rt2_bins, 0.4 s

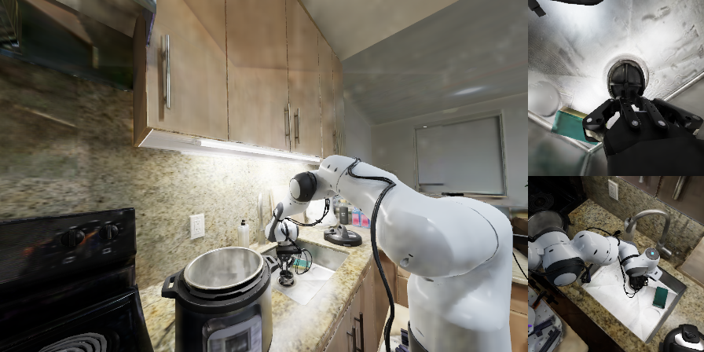R 613 -335 29, -1 0 -100, 69 73 0, 14. Camera 33 418 582, 70 -72 2, -72 -70 -3

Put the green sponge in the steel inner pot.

0 128 121 151 125 127 140 186
